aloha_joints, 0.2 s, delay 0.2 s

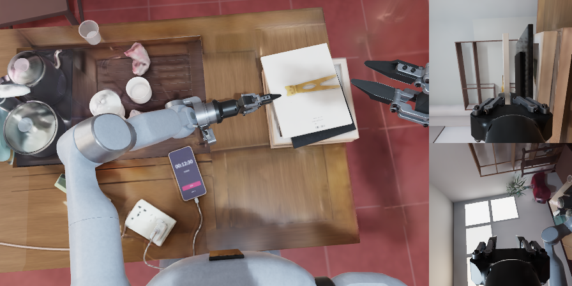R joints -110 7 122 113 -125 -27 50, 338 -195 695, 41 91 0, -13 6 -99, 43. L joints 162 82 -64 -65 4 -14 -61, 512 -196 127, 17 -99 0, 1 0 -100, 11. Camera 166 15 1139, 22 -2 -98, -8 -100 0
[2.823, 1.426, -1.124, -1.127, 0.073, -0.237, -1.058, 0.12, -1.927, 0.130, 2.132, 1.972, -2.188, -0.467, 0.880, 0.48]

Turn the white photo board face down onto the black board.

[2.853, 1.437, -1.120, -1.088, 0.081, -0.245, -1.068, 0.00, -1.928, 0.130, 2.132, 1.972, -2.188, -0.467, 0.880, 0.49]
